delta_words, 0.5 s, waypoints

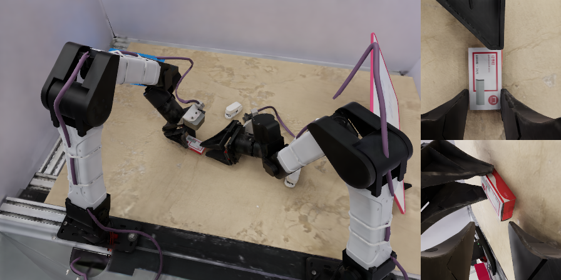R -6 676 412, -80 39 45, 34 92 -19, 39. L -61 689 446, 60 70 -38, -52 -1 -85, 36. Camera 711, 0 84 54, 100 0 0

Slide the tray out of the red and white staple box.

R left 3 down 3 away 7 cw 1 tipleft 1 close 1 L left 2 near 1 tipaway 0 close 3
